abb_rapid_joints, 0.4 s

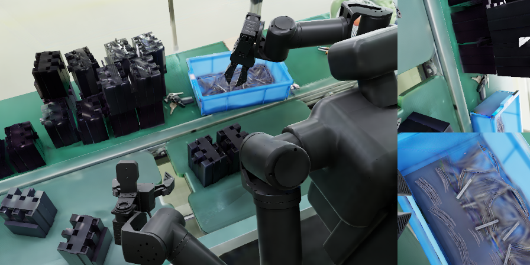R joints -81 -16 88 -87 -158 -24 -79, 518 37 167, 22 7 -97, -61 -77 -19, 21. L joints 35 9 61 -135 7 38 -74, 268 441 160, 76 -32 -57, -38 -92 2, 108. Camera -298 512 1031, 58 -24 -78, -39 -92 0
T_ROB_R: MoveAbsJ [-81.2,-15.8,87.8,-87.4,-158.3,-23.9,-79.4], vmax, fine, tool0;
T_ROB_R: g_MoveTo 21.1;
T_ROB_L: MoveAbsJ [35.0,8.7,60.9,-134.9,6.7,38.4,-74.1], vmax, fine, tool0;
T_ROB_L: g_MoveTo 107.8;

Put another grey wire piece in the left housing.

T_ROB_R: MoveAbsJ [-86.7,-17.4,97.2,-87.0,-155.2,-18.8,-75.7], vmax, fine, tool0;
T_ROB_R: g_MoveTo 21.6;
